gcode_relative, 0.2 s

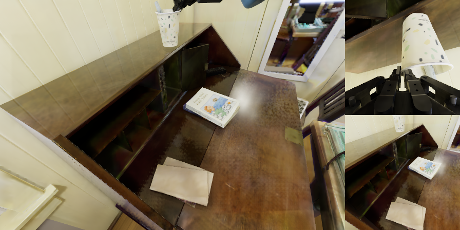R 734 -125 378, 74 -27 -61, 40 91 9, 6. Camera 423 419 444, 42 -59 -69, -85 -52 -7

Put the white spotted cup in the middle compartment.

G91 G1 X-42.3 Y7.3 Z-4.5 A0.0 B0.0 C0.0 S0.1
